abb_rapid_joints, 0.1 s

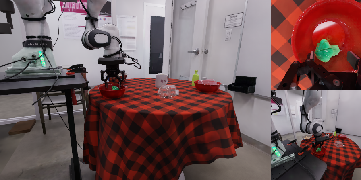R joints -18 37 -7 -148 -32 186 -56, 358 -121 48, -1 0 -100, -90 43 1, 75. Camera 128 -961 248, 39 89 -24, 91 -41 0
MoveAbsJ [-18.5,37.0,-7.2,-148.1,-31.7,186.3,-56.5], vmax, fine, tool0;
g_MoveTo 75.0;

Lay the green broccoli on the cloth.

MoveAbsJ [-18.5,41.5,-7.6,-145.0,-32.1,188.4,-57.3], vmax, fine, tool0;
